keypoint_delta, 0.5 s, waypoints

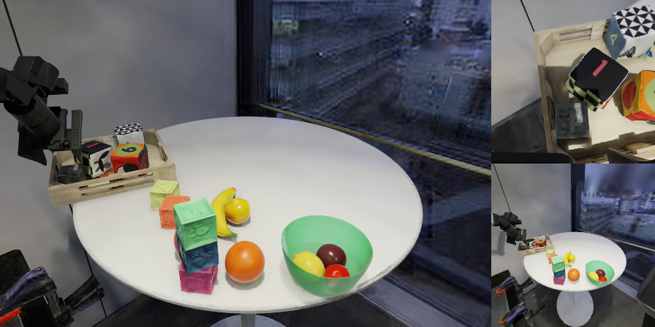R -432 348 653, -15 74 65, 98 0 22, 74. Camera 455, 0 48 88, 100 0 0

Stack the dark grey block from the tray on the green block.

R499502498494497497493497505
